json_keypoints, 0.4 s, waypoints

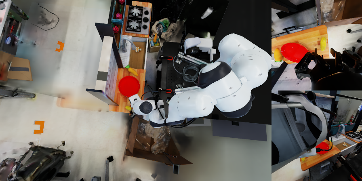R 525 300 80, 25 -4 -97, 19 98 0, 62. Camera 507 392 1144, 1 -21 -98, -99 -13 2
{"arm": {"points": [495.6, 304.8, 195.9, 517.6, 259.3, 79.5, 532.9, 340.2, 79.9]}}

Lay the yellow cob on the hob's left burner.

{"arm": {"points": [501.3, 308.7, 140.5, 526.3, 263.1, 24.9, 540.3, 343.4, 25.0]}}
